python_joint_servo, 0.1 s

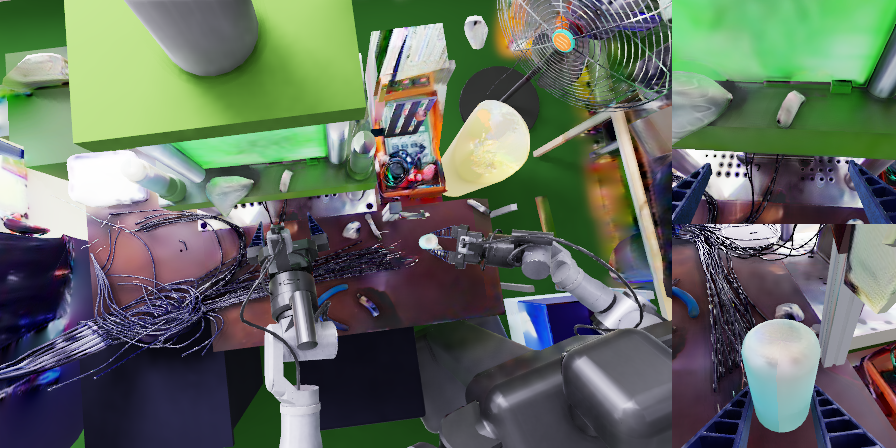R joints -8 -23 26 -108 -61 38 -137, 372 35 104, 48 81 -35, 86 -51 1, 41. L joints -48 106 -38 -105 88 28 70, 544 370 403, 85 -18 -49, -21 -98 -1, 103. Camera 407 302 1316, 10 -4 -99, -39 -92 0
right.servo_j([-0.135, -0.402, 0.462, -1.881, -1.059, 0.668, -2.395])
right.gripper.move(0.041)
left.servo_j([-0.832, 1.849, -0.656, -1.828, 1.531, 0.489, 1.220])
left.gripper.move(0.103)

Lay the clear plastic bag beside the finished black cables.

right.servo_j([-0.138, -0.377, 0.459, -1.769, -1.095, 0.586, -2.455])
right.gripper.move(0.000)
left.servo_j([-0.845, 1.784, -0.663, -1.759, 1.385, 0.517, 1.098])
